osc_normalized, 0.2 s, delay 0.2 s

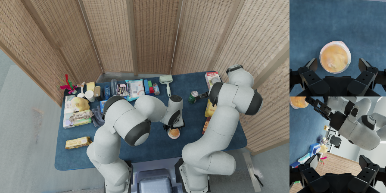R 419 -309 233, -26 96 -5, -32 -4 95, 85. L 255 -143 67, -24 -5 -97, -16 99 -1, 85. Camera -147 45 1253, 50 1 -87, -3 -100 -3

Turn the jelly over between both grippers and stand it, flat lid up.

[0.000, 0.000, 0.000, 0.000, 0.000, 0.000, -0.99, 0.002, 0.000, -0.003, 0.000, 0.000, 0.000, -0.99]
